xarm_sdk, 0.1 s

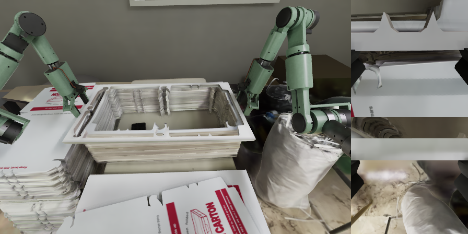R 655 -273 231, 0 14 -99, 100 0 0, 75. L 661 394 229, -1 -14 -99, -100 0 2, 75. Base. Head 0 42. Camera 107 -3 669, 75 1 -66, 0 -100 -2
right.set_servo_cartesian([654.9, -272.6, 231.2, -179.8, -8.3, 90.2])
right.set_gripper_position(850)
left.set_servo_cartesian([660.7, 393.7, 228.7, 179.1, -8.0, -89.7])
left.set_gripper_position(850)
base.move(0.0, 0.0, 0.0)
head.move(0.0, 42.0)

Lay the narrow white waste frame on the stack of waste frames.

right.set_servo_cartesian([667.2, -273.2, 229.8, -179.9, -8.4, 90.2])
left.set_servo_cartesian([673.2, 393.2, 227.5, 179.2, -8.1, -89.8])
base.move(-0.2, 0.0, 0.0)
